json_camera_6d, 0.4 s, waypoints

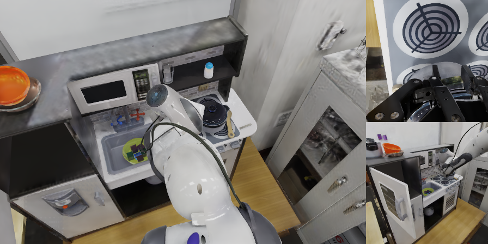R 47 3 999, 34 22 91, -47 -80 37, 34. Camera 867, -1 -61 -79
{"arm": {"position": [0.047, 0.003, 0.999], "rotation": [-0.812, 0.558, 0.174, -0.472, -0.801, 0.368], "gripper": 0.034}}

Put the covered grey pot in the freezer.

{"arm": {"position": [-0.023, 0.094, 0.900], "rotation": [-0.672, 0.740, 0.038, -0.710, -0.658, 0.253], "gripper": 0.000}}
